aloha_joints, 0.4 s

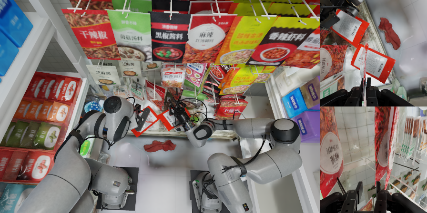R joints -67 72 54 -149 117 113 -38, 497 -42 325, 78 57 27, -60 80 5, 28. L joints -17 -51 -3 -170 -5 136 99, 327 161 411, 27 -13 -95, -87 40 -30, 6. Camera -37 23 1277, 45 1 -89, 4 -100 1
[-0.296, -0.890, -0.049, -2.967, -0.087, 2.379, 1.719, 0.07, -1.174, 1.260, 0.941, -2.593, 2.043, 1.974, -0.671, 0.32]

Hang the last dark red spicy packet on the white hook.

[-0.296, -0.890, -0.049, -2.967, -0.087, 2.379, 1.719, 0.00, -1.298, 1.168, 1.082, -2.780, 2.503, 1.960, -0.896, 0.39]
